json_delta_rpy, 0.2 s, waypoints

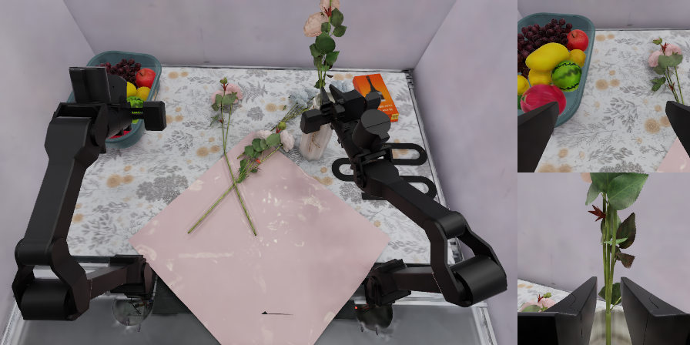R 425 -150 279, 94 33 2, 33 -94 4, 18. L 358 311 267, 75 1 -66, 2 -100 0, 86. Camera -94 11 845, 46 0 -89, 3 -100 1

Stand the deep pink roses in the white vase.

{"right": {"position": {"x": -53.3, "y": 20.2, "z": 6.3}, "rotation": {"roll": -3.9, "pitch": 8.9, "yaw": 1.0}, "grip": 0.23}, "left": {"position": {"x": 0.1, "y": 0.0, "z": 0.3}}}
